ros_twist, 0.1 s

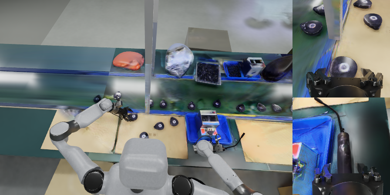R 304 -518 26, 26 -47 -84, -96 -11 -24, 63. L 546 106 18, 12 -62 -77, -98 -20 1, 88. Camera -82 -49 1243, 56 4 -83, 6 -100 0

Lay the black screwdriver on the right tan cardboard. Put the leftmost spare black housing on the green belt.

right_twist: {linear: {x: 0.003, y: -0.001, z: 0.006}, angular: {x: 0.00, y: 0.00, z: 0.00}}
right_gripper: {position: 0.063}
left_twist: {linear: {x: -0.001, y: 0.005, z: 0.010}, angular: {x: 0.00, y: 0.00, z: 0.00}}
left_gripper: {position: 0.088}
